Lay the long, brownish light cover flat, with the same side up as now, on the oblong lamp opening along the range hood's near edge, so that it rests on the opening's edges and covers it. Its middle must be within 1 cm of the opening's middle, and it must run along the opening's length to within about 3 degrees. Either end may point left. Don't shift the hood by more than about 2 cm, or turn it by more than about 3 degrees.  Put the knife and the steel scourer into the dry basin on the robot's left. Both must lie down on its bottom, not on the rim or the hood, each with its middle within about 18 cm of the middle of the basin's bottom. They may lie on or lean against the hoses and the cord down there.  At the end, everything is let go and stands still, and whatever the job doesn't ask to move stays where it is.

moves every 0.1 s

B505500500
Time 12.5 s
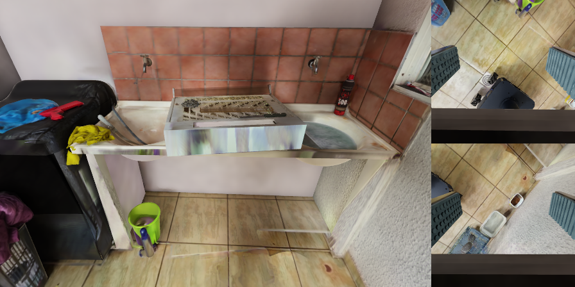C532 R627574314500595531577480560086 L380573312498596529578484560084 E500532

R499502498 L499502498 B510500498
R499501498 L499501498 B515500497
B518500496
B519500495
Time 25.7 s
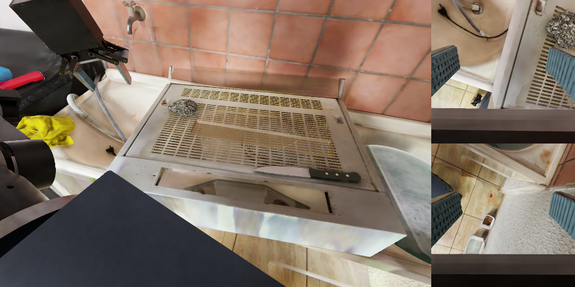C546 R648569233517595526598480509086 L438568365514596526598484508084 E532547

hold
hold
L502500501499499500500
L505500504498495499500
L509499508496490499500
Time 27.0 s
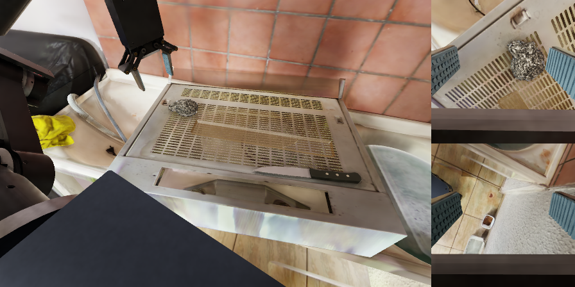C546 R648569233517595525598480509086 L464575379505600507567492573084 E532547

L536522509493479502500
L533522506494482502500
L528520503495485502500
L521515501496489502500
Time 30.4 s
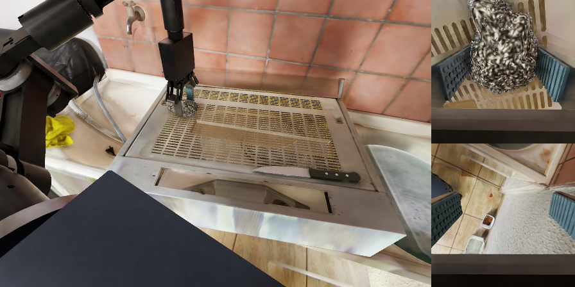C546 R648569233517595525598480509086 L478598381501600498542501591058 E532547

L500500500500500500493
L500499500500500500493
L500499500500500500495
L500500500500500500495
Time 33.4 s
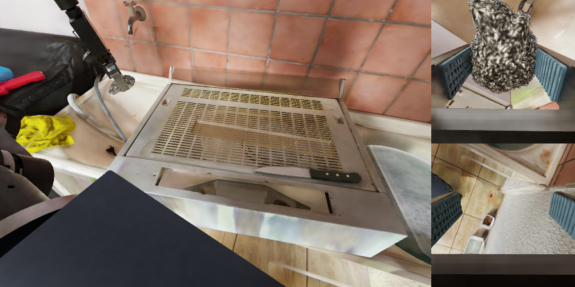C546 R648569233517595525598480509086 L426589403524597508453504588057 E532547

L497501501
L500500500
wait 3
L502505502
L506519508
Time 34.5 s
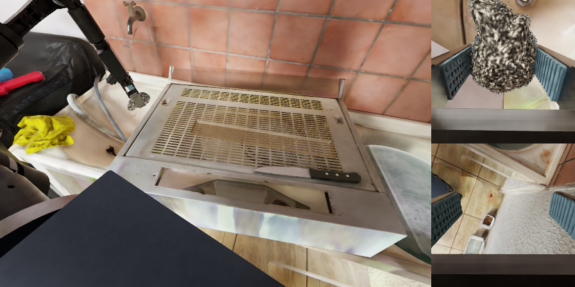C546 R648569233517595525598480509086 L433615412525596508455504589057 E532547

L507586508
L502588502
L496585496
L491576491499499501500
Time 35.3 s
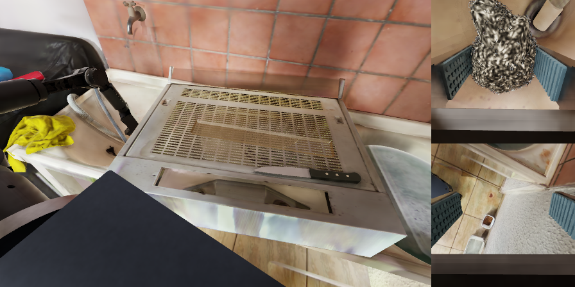C546 R648569233517595525598480509086 L429668409524597508454504589057 E532547

L499502499
hold
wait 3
L501505500
L500511500
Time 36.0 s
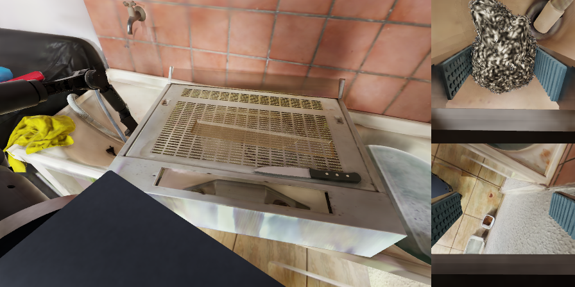C546 R648569233517595525598480509086 L429670409524597508454504589057 E532547

L500513500
L500512500
L500507500
L500505500
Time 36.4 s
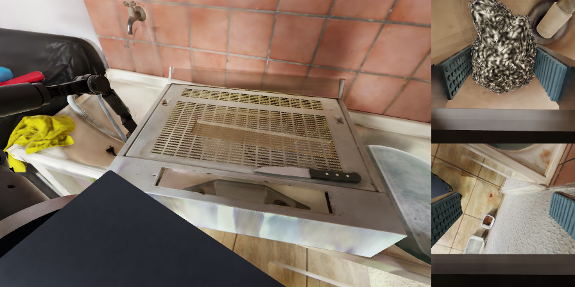C546 R648569233517595525598480509086 L429674409524597508454504589057 E532547

L500506500
L500506500
L500506500
L500503500500499500517
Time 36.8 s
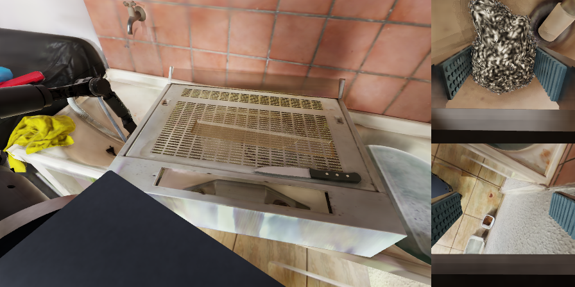C546 R648569233517595525598480509086 L429676409524597508454504589058 E532547

L500501500500499500517
L500500500500500500513
L500500500500500500505
hold
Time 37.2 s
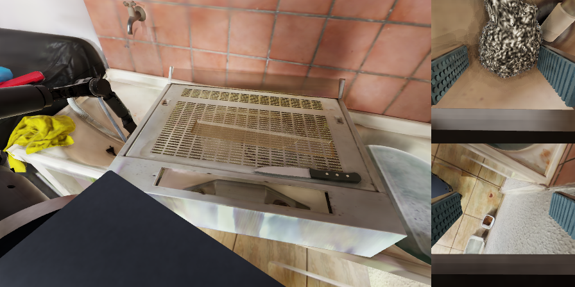C546 R648569233517595525598480509086 L429676409524597508453504588070 E532547

hold
hold
L499495499
L498490499
L497488500
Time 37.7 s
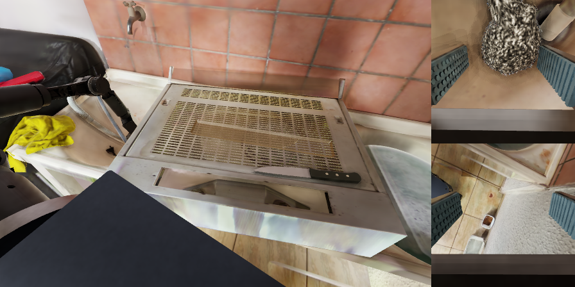C546 R648569233517595525598480509086 L429674409524597508454504588070 E532547

L497488500
L497488499
L497488499
L498493500
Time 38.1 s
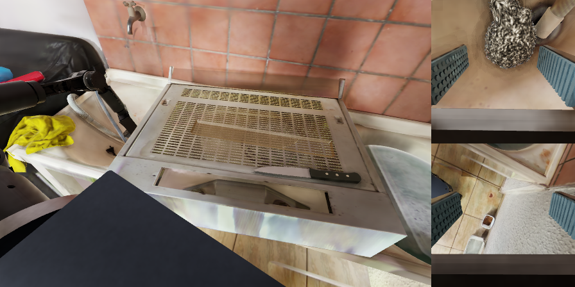C546 R648569233517595525598480509086 L428670409524597508453504588070 E532547

L499498500
hold
hold
L501495501
L505483504499501500500
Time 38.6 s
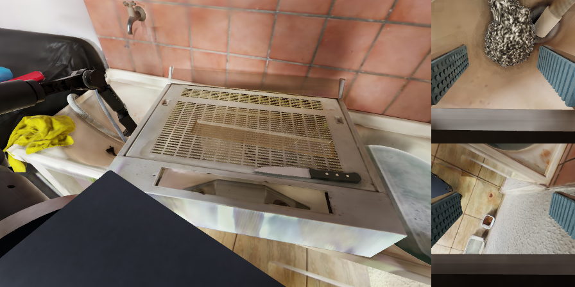C546 R648569233517595525598480509086 L428667409524597508454505588070 E532547

L509468507
L512452509500501499500
L512439509500502498500
L509429507
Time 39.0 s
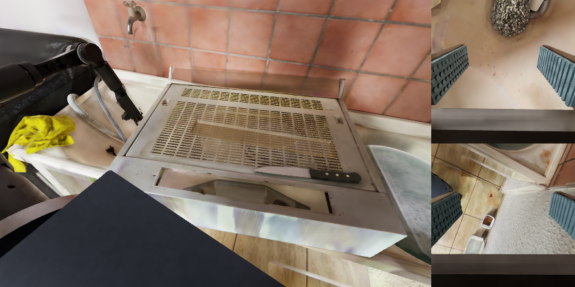C546 R648569233517595525598480509086 L432646412525597506455506589071 E532547

L505422503
L500418497
L496417492
L491421487501500501500
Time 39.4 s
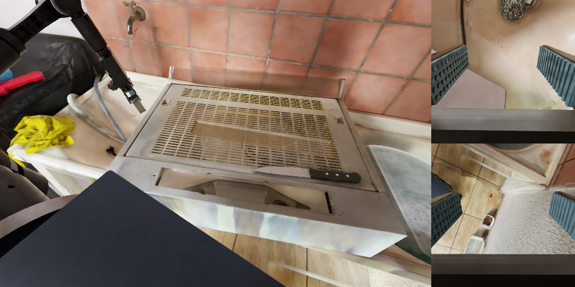C546 R648569233517595525598480509086 L431612409525597506455506589071 E532547

L487428484
L485437482501499501500
L486448482
L489463485501499500500
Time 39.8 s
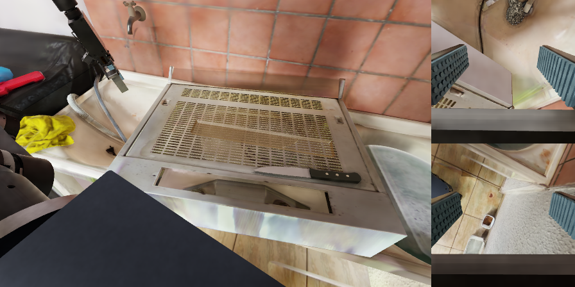C546 R648569233517595525598480509086 L425588402524597507454505589071 E532547

L493478491
L497492497
hold
hold
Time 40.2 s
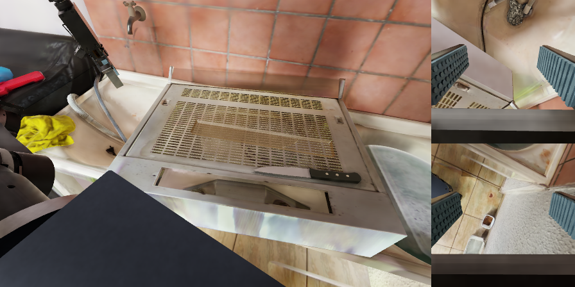C546 R648569233517595525598480509086 L424584400524597508454504589071 E532547

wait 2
L502498500
L510495503501501501500
L521492505501502501500
L532489507502504501500
L543486508503505501500
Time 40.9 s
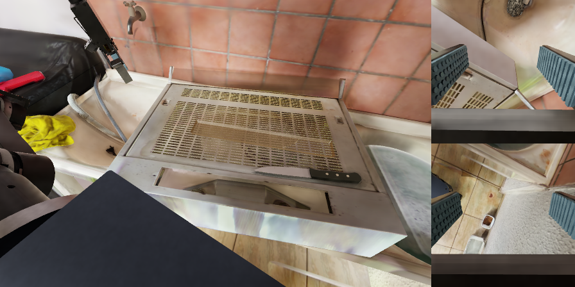C546 R648569233517595525598480509086 L434580402523597509457501590071 E532547

L553484506503506501500
L562483503503507501500
L571484498503508501500
L579485492503509501500
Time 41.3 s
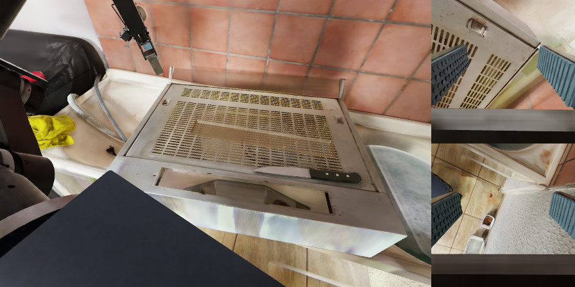C546 R648569233517595525598480509086 L462573403523597511466497594071 E532547

L586488485503509501500
L590492476502510501500
L592496466501511501500
L593500457501511501500
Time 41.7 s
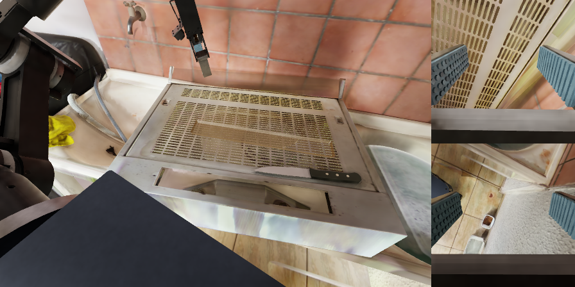C546 R648569233517595525598480509086 L499570391523597511480494598071 E532547

L591505448500511501500
L587509440499511501500
L581513434499510501500
L574517429499510501500
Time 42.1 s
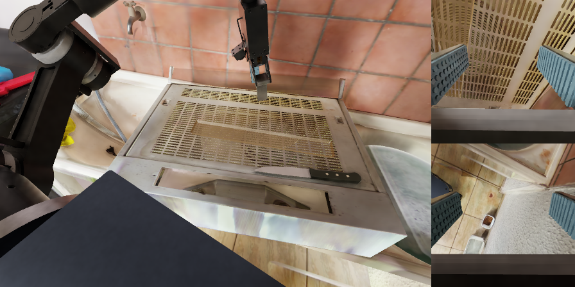C546 R648569233517595525598480509086 L535574366524597506494495600071 E532547

L565519426498510501500
L556520426497509501500
L546521429497508501500
L537520434498507501500
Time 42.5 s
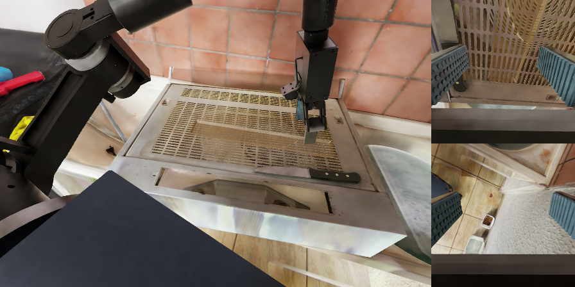C546 R648569233517595525598480509086 L557583336523597500506499600071 E532547

L529518442498506501500
L521515452498504501500
L514511465498503501500
L508507480
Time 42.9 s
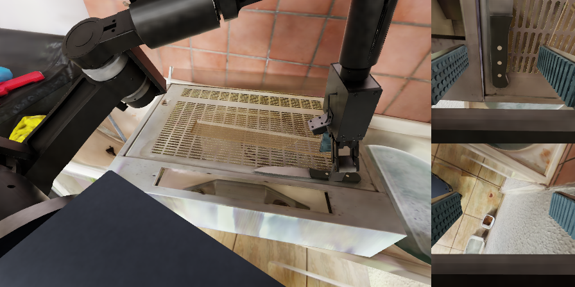C546 R648569233517595525598480509086 L565588318521598496512501599071 E532547

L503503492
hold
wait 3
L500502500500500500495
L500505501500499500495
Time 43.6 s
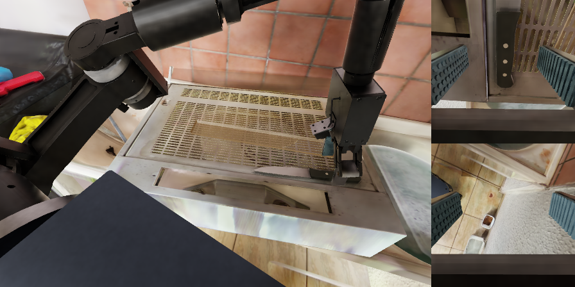C546 R648569233517595525598480509086 L565589317521598496512502599069 E532547

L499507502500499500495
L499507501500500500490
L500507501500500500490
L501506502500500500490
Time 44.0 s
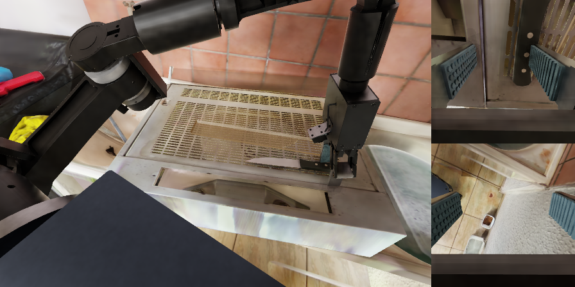C546 R648569233517595525598480509086 L565592317521598496511502599055 E532547

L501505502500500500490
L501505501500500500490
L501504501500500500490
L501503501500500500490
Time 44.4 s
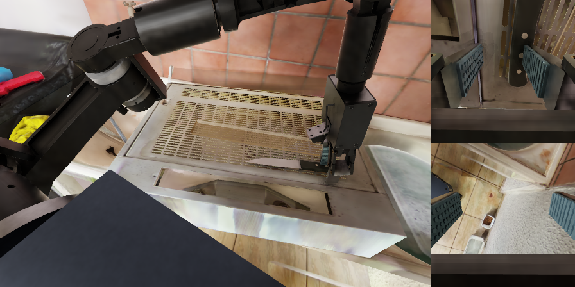C546 R648569233517595525598480509086 L566593318522597496511502599042 E532547

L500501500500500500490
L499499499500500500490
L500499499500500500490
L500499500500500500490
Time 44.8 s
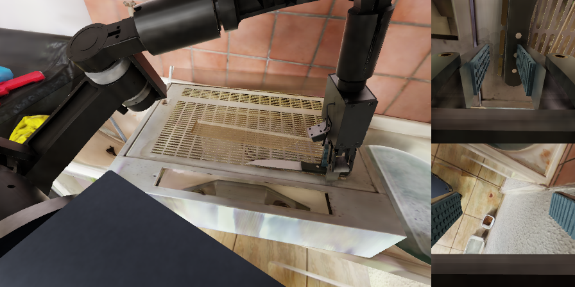C546 R648569233517595525598480509086 L566593319522597496511501599025 E532547

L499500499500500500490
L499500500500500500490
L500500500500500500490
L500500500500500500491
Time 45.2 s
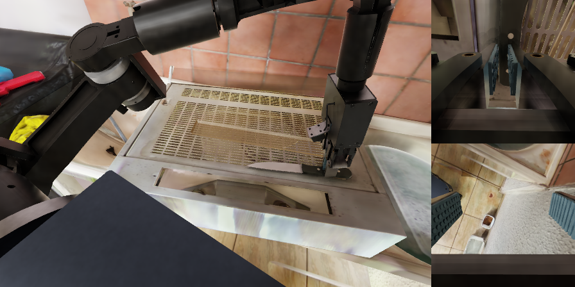C546 R648569233517595525598480509086 L566592319522597496511501599009 E532547

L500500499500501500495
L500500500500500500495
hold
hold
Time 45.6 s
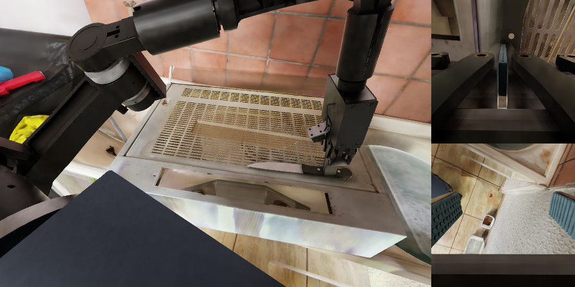C546 R648569233517595525598480509086 L566593318522597496511501599000 E532547

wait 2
L500498500
L500497500
L500494500
L500492499
L500490499
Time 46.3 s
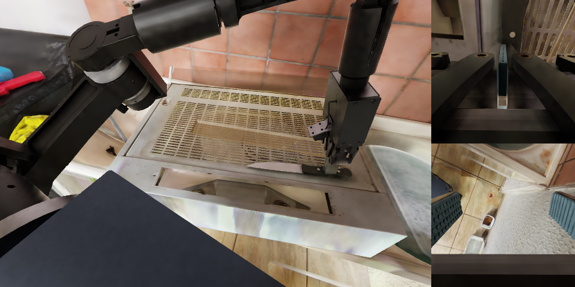C546 R648569233517595525598480509086 L565590318522598496511502599000 E532547

L500489500
L500488501
L500488500
L500488500
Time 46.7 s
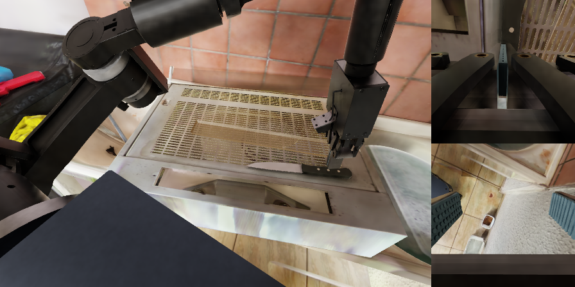C546 R648569233517595525598480509086 L565586318522598496511502599000 E532547

L500488500
L500492500
L500497499
hold
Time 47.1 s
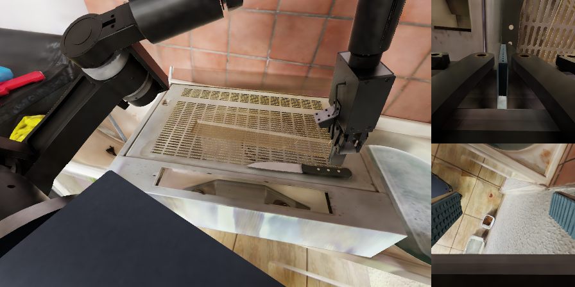C546 R648569233517595525598480509086 L565583318522597496511502599000 E532547

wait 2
L499502502500500500520
L497504503500500500520
L497505503500501500517
L498503502500500500506
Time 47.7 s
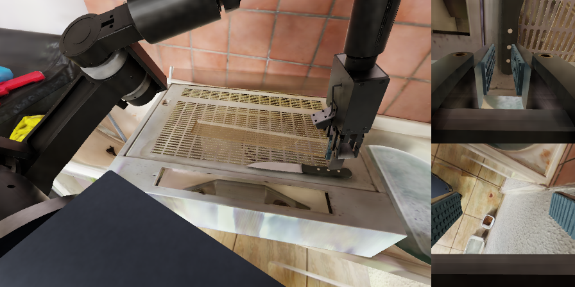C546 R648569233517595525598480509086 L564584318522598496511501599017 E532547

L498503502500500500522
L498503502500500500522
L498503502500500500517
L498503502500500500506
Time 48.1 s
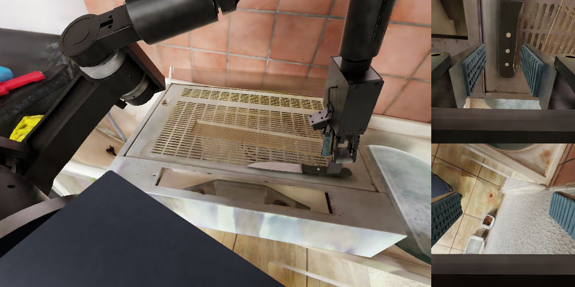C546 R648569233517595525598480509086 L563586319522598496512501599037 E532547

L498503502
L498502502
L498502502
L499502502
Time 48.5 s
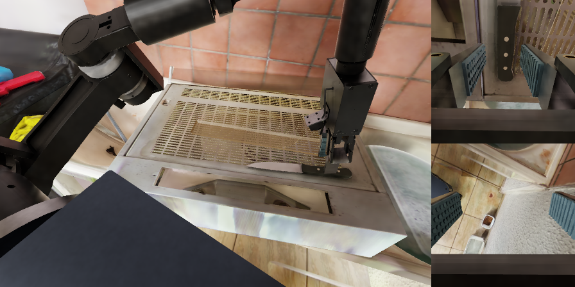C546 R648569233517595525598480509086 L563587320522598496512502599037 E532547

L499502501500500500515
L499502501500500500515
L499502502500500500511
L499501502
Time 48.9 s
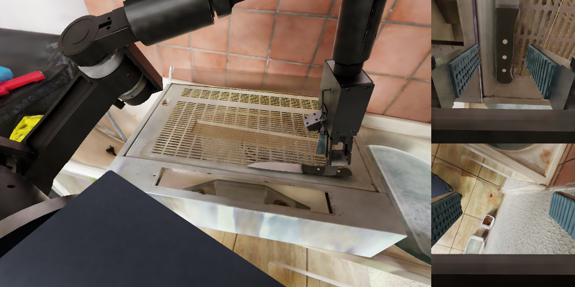C546 R648569233517595525598480509086 L562587320522598496512502599050 E532547

L499501501
L499502501
L499502501
L498502501
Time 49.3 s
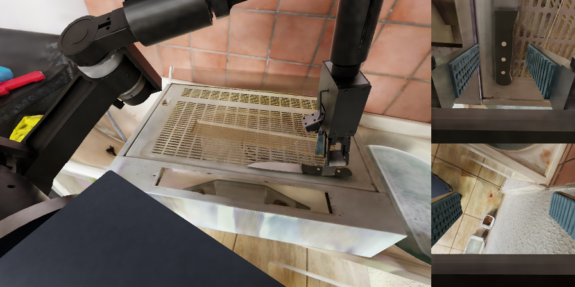C546 R648569233517595525598480509086 L562588321522598496512502599050 E532547

L498502501
hold
hold
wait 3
L500502500500500500495
